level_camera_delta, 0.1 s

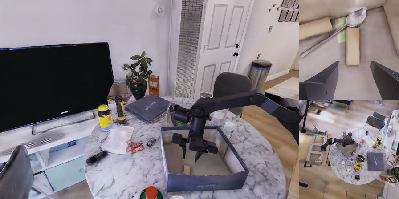R 171 522 445, -18 94 -30, -96 -10 27, 43. Camera 599, -1 46 89, 100 1 0

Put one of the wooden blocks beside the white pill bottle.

R494524492500500500501
